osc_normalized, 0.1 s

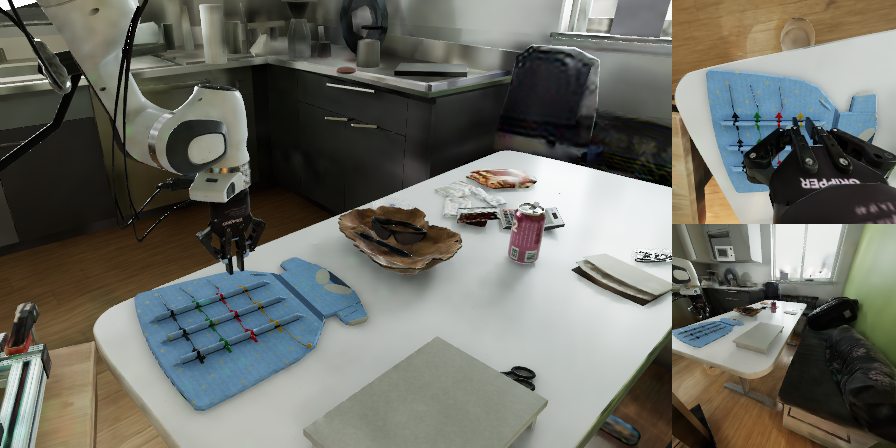R 402 374 59, 0 1 -100, 98 21 0, 20. Camera 277 -510 572, 32 84 -44, 93 -36 0

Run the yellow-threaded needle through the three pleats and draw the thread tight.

[0.000, -0.001, -0.016, 0.000, 0.000, 0.000, 0.55]
